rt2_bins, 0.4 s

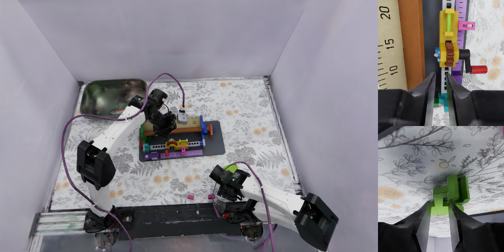R 144 -232 22, 16 -6 -99, 43 91 1, 27. L 334 47 141, -3 -50 -87, -99 -7 8, 16. Camera -81 -27 966, 48 -3 -88, -4 -100 1

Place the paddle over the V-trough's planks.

0 128 128 128 128 128 128 180 128 128 128 129 126 127 215
